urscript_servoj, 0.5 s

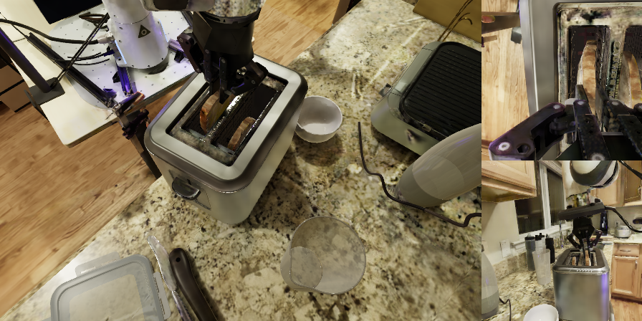R joints -1 -9 -3 -126 -4 112 69, 474 -48 208, -12 -4 -99, 94 32 -12, 14. Camera 727 -213 549, -36 29 -89, 63 77 0
servoj([-0.0201, -0.1560, -0.0511, -2.1906, -0.0776, 1.9507, 1.2037])
rq_move(213)

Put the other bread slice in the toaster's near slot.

servoj([-0.0171, -0.1759, -0.0518, -2.1411, -0.0753, 1.8812, 1.2005])
rq_move(187)
